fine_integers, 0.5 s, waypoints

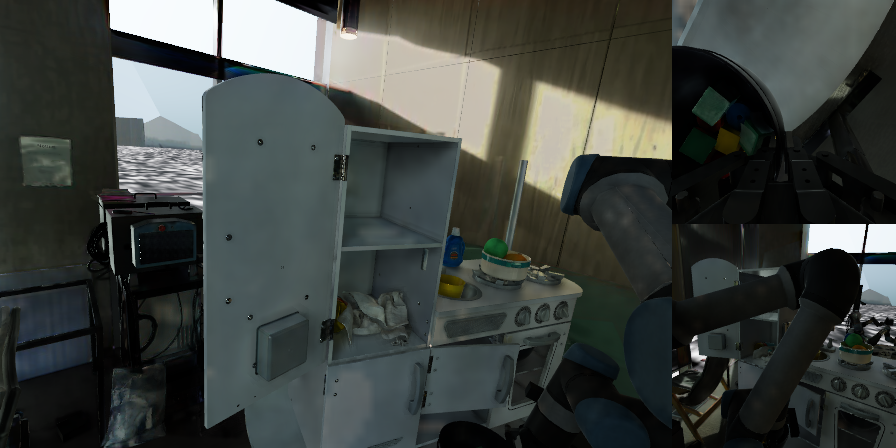R 325 -159 169, 18 15 -97, -88 -42 -23, 5. Camera 143 510 780, 78 -59 -21, -59 -80 8
32506,-15862,16926,-24733,15463,-1110,519

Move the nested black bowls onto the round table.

30209,-20197,9037,-23138,17550,-2561,5
